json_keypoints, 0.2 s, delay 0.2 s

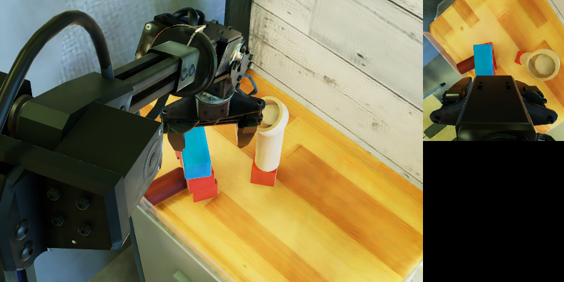R 290 158 134, 12 16 -98, 81 -58 0, 56. Camera 23 -139 670, 39 44 -81, 74 -67 0
{"arm": {"points": [276.2, 138.5, 252.1, 259.3, 179.9, 134.5, 321.0, 135.5, 134.5]}}

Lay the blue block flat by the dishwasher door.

{"arm": {"points": [272.4, 152.5, 236.4, 255.5, 194.0, 118.8, 317.7, 150.4, 119.0]}}
